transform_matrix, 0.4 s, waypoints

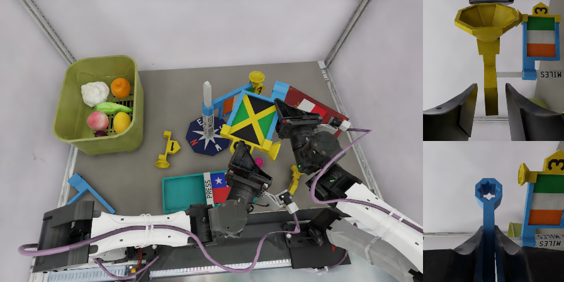R 322 -180 307, 100 -1 -1, -1 1 -100, 14. L 191 -59 307, 89 -46 2, 2 0 -100, 40. Camera -33 32 816, 45 -3 -89, -7 -100 -1
right matrix: -0.012 -0.007 1.000 0.322 -1.000 0.008 -0.012 -0.180 -0.008 -1.000 -0.007 0.307; gripper: 0.014
left matrix: -0.464 0.022 0.886 0.191 -0.886 0.002 -0.464 -0.059 -0.012 -1.000 0.019 0.307; gripper: 0.040

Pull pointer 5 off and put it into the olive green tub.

right gripper: 0.000
left matrix: -0.463 0.022 0.886 0.191 -0.886 0.003 -0.463 -0.059 -0.013 -1.000 0.019 0.307; gripper: 0.000
